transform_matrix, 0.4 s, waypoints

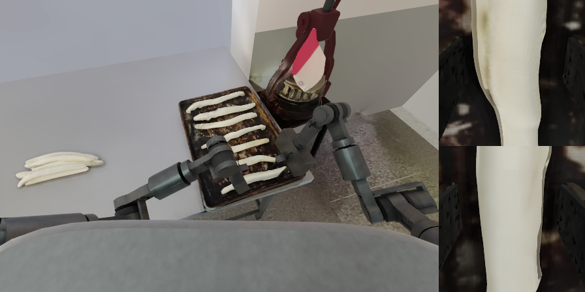R 463 -238 89, -6 21 -98, 95 30 0, 45. L 415 -71 85, 12 -28 -95, -92 -39 0, 45. Base. Camera 63 -2 808, 59 2 -81, 1 -100 -1
right matrix: -0.292 0.954 -0.065 0.463 0.931 0.299 0.210 -0.238 0.219 0.001 -0.976 0.089; gripper: 0.045
left matrix: 0.373 -0.920 0.121 0.415 -0.878 -0.392 -0.276 -0.071 0.301 -0.004 -0.954 0.085; gripper: 0.045
base: 0.000 0.000 0.000

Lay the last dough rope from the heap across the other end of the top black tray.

right matrix: -0.289 0.955 -0.065 0.463 0.932 0.296 0.208 -0.238 0.218 0.000 -0.976 0.109
left matrix: 0.375 -0.920 0.117 0.415 -0.879 -0.392 -0.270 -0.066 0.294 -0.002 -0.956 0.105
base: 0.000 0.000 0.001
